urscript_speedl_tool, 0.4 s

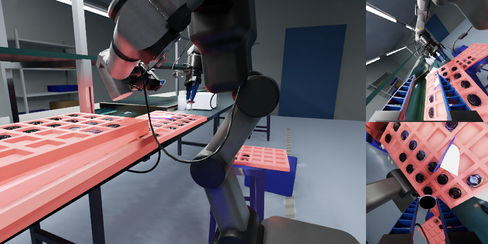R 39 128 1155, -16 91 -38, -40 29 87, 43. L -104 6 931, 37 -1 93, 69 67 -27, 60. Camera 245, 0 21 98, 100 0 0

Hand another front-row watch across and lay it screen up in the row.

speedl(in_tool([-0.115, 0.077, 0.097, -0.67, -0.63, -0.04]), a=5) # right
rq_move(174) # right
speedl(in_tool([0.002, -0.001, -0.001, 0.00, 0.01, 0.01]), a=5) # left
rq_move(106) # left
